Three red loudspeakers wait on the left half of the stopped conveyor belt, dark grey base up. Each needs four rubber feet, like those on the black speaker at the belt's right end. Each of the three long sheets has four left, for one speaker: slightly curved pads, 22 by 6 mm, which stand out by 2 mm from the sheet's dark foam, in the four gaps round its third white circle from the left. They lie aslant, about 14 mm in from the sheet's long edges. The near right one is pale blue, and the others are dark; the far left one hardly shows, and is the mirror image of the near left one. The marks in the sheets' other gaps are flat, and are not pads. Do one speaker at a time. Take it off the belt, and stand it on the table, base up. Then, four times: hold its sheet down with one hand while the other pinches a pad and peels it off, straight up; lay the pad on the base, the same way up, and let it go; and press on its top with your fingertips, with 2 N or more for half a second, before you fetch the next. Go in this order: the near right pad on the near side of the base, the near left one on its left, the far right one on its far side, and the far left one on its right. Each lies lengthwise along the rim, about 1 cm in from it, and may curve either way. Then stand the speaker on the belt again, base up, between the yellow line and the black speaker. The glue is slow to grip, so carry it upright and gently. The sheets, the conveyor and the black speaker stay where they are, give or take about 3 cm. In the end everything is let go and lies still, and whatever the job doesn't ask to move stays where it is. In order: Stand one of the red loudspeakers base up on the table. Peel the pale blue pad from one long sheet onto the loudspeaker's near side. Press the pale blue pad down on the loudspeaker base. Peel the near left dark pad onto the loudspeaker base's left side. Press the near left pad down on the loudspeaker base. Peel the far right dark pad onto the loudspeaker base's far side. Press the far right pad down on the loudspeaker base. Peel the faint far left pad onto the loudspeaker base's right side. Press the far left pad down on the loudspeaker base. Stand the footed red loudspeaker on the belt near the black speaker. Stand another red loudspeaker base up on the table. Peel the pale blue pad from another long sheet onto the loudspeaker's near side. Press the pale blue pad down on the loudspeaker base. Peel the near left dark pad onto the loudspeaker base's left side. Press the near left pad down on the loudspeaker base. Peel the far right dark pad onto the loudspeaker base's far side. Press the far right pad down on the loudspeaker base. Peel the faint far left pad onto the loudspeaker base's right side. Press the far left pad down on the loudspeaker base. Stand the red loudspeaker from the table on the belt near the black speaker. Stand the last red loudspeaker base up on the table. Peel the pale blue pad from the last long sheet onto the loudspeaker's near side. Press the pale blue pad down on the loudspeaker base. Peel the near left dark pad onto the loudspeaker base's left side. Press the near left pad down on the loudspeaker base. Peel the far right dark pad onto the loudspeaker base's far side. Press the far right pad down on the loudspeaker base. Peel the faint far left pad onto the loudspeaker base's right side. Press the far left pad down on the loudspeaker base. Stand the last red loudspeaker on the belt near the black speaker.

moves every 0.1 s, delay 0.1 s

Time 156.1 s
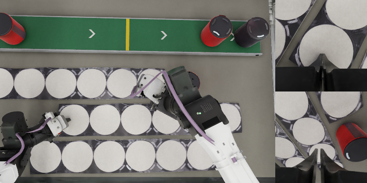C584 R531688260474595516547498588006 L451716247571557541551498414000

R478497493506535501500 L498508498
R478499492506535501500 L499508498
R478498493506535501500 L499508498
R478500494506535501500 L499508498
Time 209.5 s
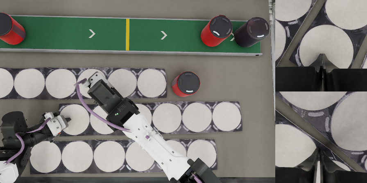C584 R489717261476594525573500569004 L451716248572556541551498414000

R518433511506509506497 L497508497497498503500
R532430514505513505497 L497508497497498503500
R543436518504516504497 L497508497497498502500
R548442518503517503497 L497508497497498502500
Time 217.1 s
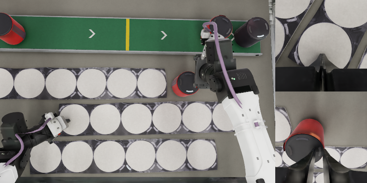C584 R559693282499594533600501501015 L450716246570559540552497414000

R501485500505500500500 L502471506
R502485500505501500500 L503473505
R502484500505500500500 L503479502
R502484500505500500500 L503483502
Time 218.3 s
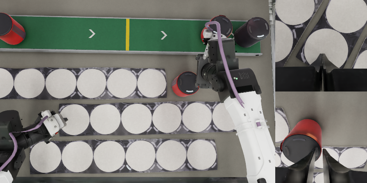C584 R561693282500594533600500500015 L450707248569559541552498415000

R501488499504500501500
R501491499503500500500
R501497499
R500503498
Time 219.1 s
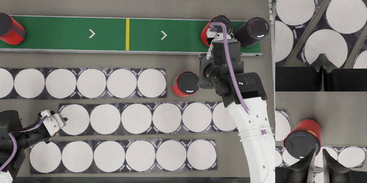C584 R561689283499593537600501500015 L450706248569559541552498415000

R500504500
R500504500
R500504500
R500503500
R500503500
R500503500
hold
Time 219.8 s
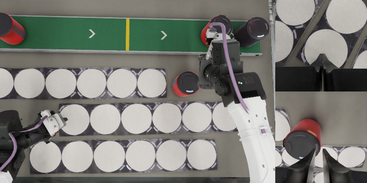C584 R561690282499593537600501500015 L450706248569559541552498415000

hold
hold
hold
R500503500499500500491
R500506500498500500491
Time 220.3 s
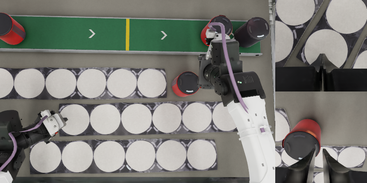C584 R561690282500593536600501500014 L450706248569559541552498415000

R500509500498500500494
R499508500
R499507500498500500500
R499508500
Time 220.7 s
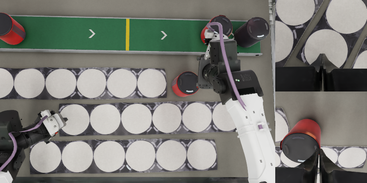C584 R561692282500594534600500500002 L450706248569559541552497415000

R500509500497500500500
R500507500
R500507500
R499507500
R499507500
R499506500
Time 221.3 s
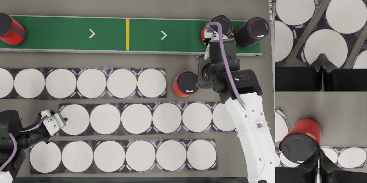C584 R561693282500594534600500500002 L451706248569559541552497415000

R499506499
R499507499
R499507499
R499506499
R499506499
R499507499 L496491505500496500540
R499507499 L493482509500493500540
R499507499 L485476520500488500540
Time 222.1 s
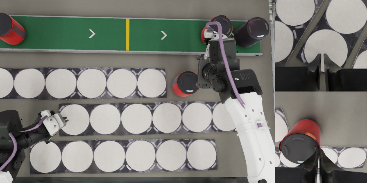C584 R561693283500594534600500500002 L451706248570559541552497415022

R499507499 L477470531500483501540
R499507499 L473471536499481502540
R499498499501500501500 L466477537497478503535
R499490499503500501500 L464484537495478503514
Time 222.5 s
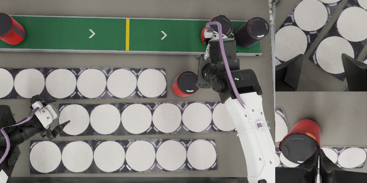C584 R561693283500594534600500500002 L448698256566557549560499420081

R499483499505500502500 L462488537495477503507
R499482499505500502500 L468491528496481503500
R499476499506500502500 L467490529496480502500
R499471499508500502500 L465488532497479502500
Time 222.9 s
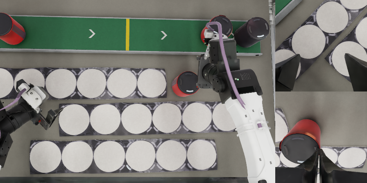C584 R561693283500594534600500500002 L441694266558559557571497430090

R499466499509500502500 L461486539497477502500
R499467499509500502500 L465488532498480503500
R497471494511497502500 L465489532498480503500
R495477490512495502500 L463489533498479503500
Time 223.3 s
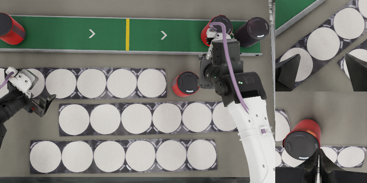C584 R561689283500593538600500500002 L434692276549560563581496441090

R493480487514492502500 L459487539498477502500
R493478494514493502500 L463488531498480502500
R489480497516491503500 L463489530498479502500
R486484498518489503500 L462489531497479502500
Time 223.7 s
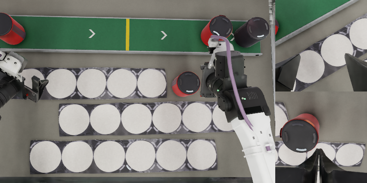C584 R562687278499590543600500504002 L427689286540561569588496453090

R485489493518488504500 L459488537497477502500
R485485497516489504500 L462489530498479502500
R485482503518489505500 L461490528498479502500
R485484505520488505500 L460490528497478502500
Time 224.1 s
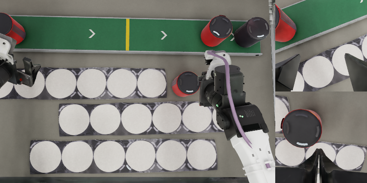C584 R561689273495586551599500511002 L421687296530562573594496465090

R485490500520487505500 L457488535497476502500
R486487501517489505500 L462490527498479502500
R486484507519488506500 L463492521497478502500
R486483509519488506500 L465493517497478502500
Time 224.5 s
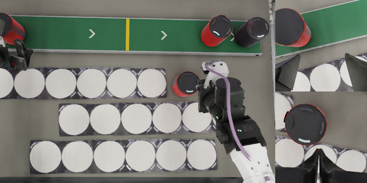C584 R560691271489580558598500519002 L414685307519563576598496479090

R487487506518488506500 L465491519498478502500
R489486506517489506500 L467491517498479502500
R490482508515491505500 L472493510498483502500
R492482509515492505500 L474493508499483502500
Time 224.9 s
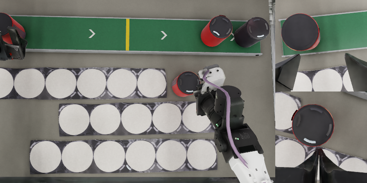C584 R557693270481574564596501528002 L409684313509564576600496492090

R493482508515492505500 L475494506499484502500
R494484507514492506500 L476493507499484502500
R494484506514492506500 L477492508499484503500
R493483507514492506500 L478491507499484503500
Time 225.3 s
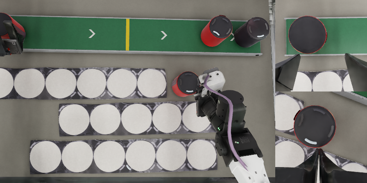C584 R557694271476570568594501533002 L406684315503565576600495500090

R492483506514491505500 L479492507499484503500
R492482506513492505500 L480492505500486502500
R492482506511493504500 L482493503500488502500
R493482506509495504500 L485494500500491502500
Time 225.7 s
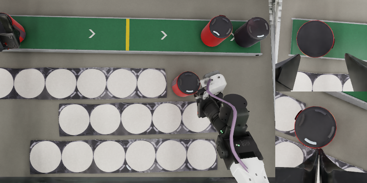C584 R557694271471565570593501537002 L403684317496566575599496509090

R493483506509496503500 L486493500500492503500
R493483506508496503500 L487492501501493503500
R494483505508496503500 L487492501501493503500
R495484505507497503500 L489492501501494502500
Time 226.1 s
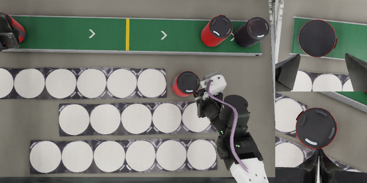C584 R556694271469563571592501539002 L402684317493566575599496512090

R496488503505498502500 L492495500500496502500
R499495501 L495498499
L498501499
R501504498 L500502499
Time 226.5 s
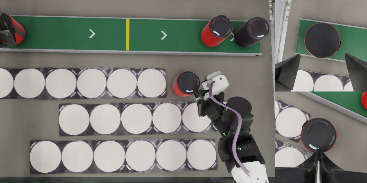C584 R555689273466557575591501541002 L400682318489565575599498516090

R501504498
R501504498
R501504498
R501504498
R501504498
R501504498
R501504498
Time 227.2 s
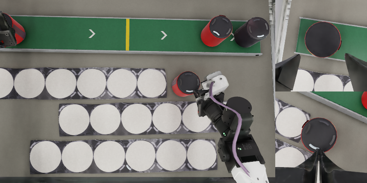C584 R555689273466557574591501541002 L400682317489566574599498517090

R501503499
R501503499
R501502500
hold
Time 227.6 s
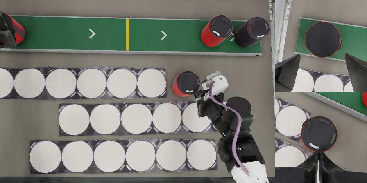C584 R555690272466558574591501541002 L400682317489566574599498517090

hold
R500501500500500500540
R500501500500500500540
R500501500500500500540
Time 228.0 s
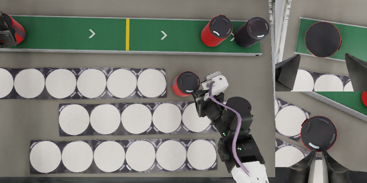C584 R555690272466558574591501541026 L400682317489566574599498517090

R500500500500500500540
R500500501500500500540
R500500501500500500531
R500500501500500500512
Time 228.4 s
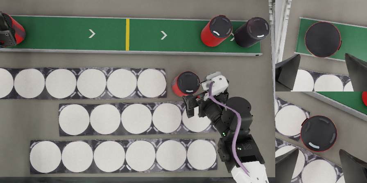C584 R555690272466559574591501541083 L400682317489566574599498517090

R500499501500500500505
R498503505
R496508510
R493514517
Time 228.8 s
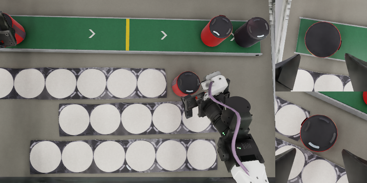C584 R555691272466560573591501541090 L400682317489566574599498517090

R491514522
R489509525505500501500
R489498522507500502500
R489492521508500502500
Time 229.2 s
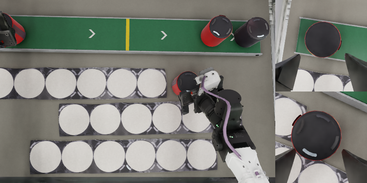C584 R555701275468564570591502541090 L400682317489566574599498517090

R490490521507500502500
R490492520506500502500
R490493519505500503500
R491491519506501503500
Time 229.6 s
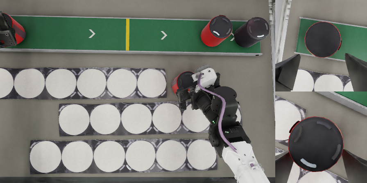C584 R554703278468563570591501541090 L400682317489566574599498517090

R490489519506501503500
R490489519506500503500
R490489519506500502500
R491488516506500502500
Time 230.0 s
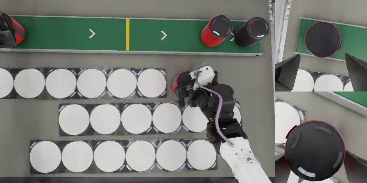C584 R553705280468563571591501541090 L400682317489566574599498517090

R492486514506500502500
R493485513506500503500
R493485512506500503500
R493485512505500503500
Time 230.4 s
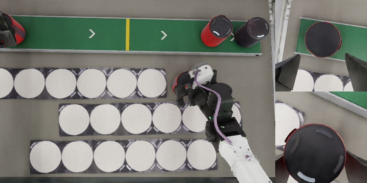C584 R552706281468563571591501541090 L400682317489566574599498517090

R493486511505500502500
R494487510505500502500
R495491507503500502500
R498496503
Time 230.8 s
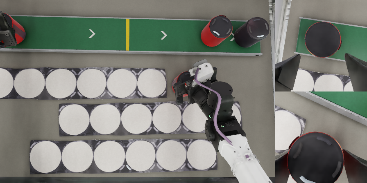C584 R551703283467559573591501541090 L400682317489566574599498517090

R500499500
hold
R500502498
R500502498
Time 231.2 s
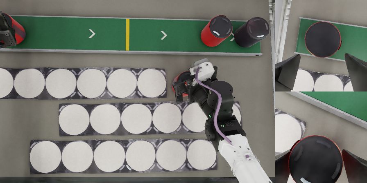C584 R551702284467558574591501540090 L400682317489566574599498517090

R500502498
R500502498
R500502498
R500502498
R500502498
R500502498
R500502498
R500502498
R500502498
R500502498
R500502498
R500502498
R499502498500500500470
R498502498500500500470
R499502498500500499478
R501502499500501499481
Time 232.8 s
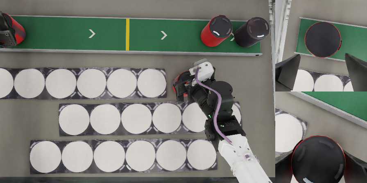C584 R550702284466558574591502541080 L400682317489566574599498517090

R501494499500501499481
R501487499500501499481
R501474500
R501462500
R500454515501505499490
R499447532505507500490
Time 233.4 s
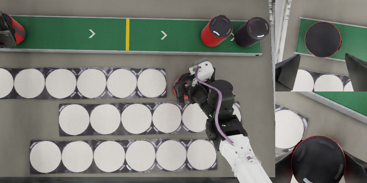C584 R550701282466563570591503541080 L400682317489566574599498517090

R498446542509509500490
R499455549509510501490
R500469548505511500490
R500475546503511500490
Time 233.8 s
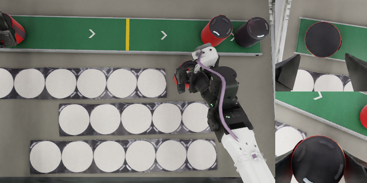C584 R549690292471561573593502536080 L400682317489566574599498517090

R500472549505511500490
R500468551507511500490
R500466549508511501490
R500468551508511501490
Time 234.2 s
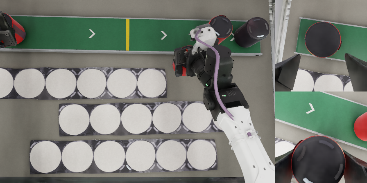C584 R548689304477564574596502528080 L400682317489566574599498517090

R501470551507512501490
R500471549507511500490
R501474545507511500490
R501477537507511500490
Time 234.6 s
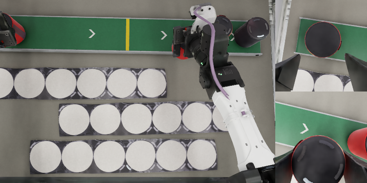C584 R548687317483563576598502520080 L400682317489566574599498517090

R502478532507510500490
R502478529507509500490
R502476524508508500490
R502477519508507500490
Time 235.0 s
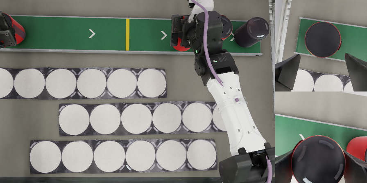C584 R548689325489564576599501514080 L400682317489566574599498517090

R502478515509506501490
R502480514509505501490
R502481515509504501490
R502483516510504500490
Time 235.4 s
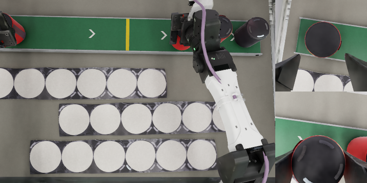C584 R548690325491565575599501511080 L400682317489566574599498517090

R502485516510504500490
R502482516510504500490
R501480516510504501490
R501479515510504501490
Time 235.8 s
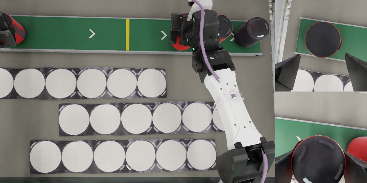C584 R548692326492566575599501510080 L400682317489566574599498517090

R501478515510504501490
R501477515511503501490
R500476515511503501490
R500477514510502500490
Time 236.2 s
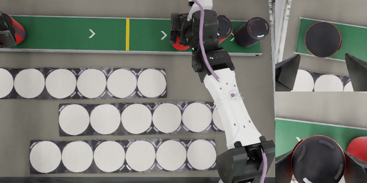C584 R548692326492565576600501509080 L400682317489566574599498517090

R500481510508502500490
R500484507506501500490
R500487505504501501490
R500489502
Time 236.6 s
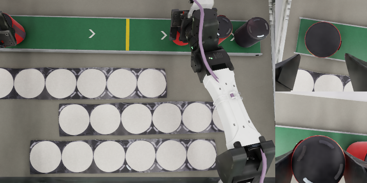C584 R548689329494560580600500507080 L400682317489566574599498517090

R500491501
R500492500
R500492500
R500492500
R500492500
R500492500
R500493500
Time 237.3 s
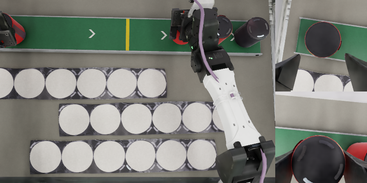C584 R548688329494559580600501507080 L400682317489566574599498517090

R500494500
R500496499
R500497499
R501498498
